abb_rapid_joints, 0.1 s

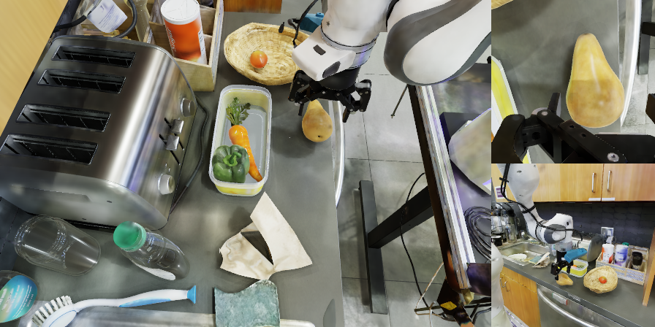R joints -7 -8 2 -162 6 154 -94, 362 -31 60, -1 5 -100, -99 14 2, 87. Camera 497 376 607, 3 -46 -89, -100 -7 0
MoveAbsJ [-7.3,-7.8,1.7,-162.1,5.6,153.8,-93.5], vmax, fine, tool0;
g_MoveTo 86.6;

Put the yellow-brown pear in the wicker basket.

MoveAbsJ [-6.5,0.2,2.2,-161.4,8.8,161.5,-95.3], vmax, fine, tool0;
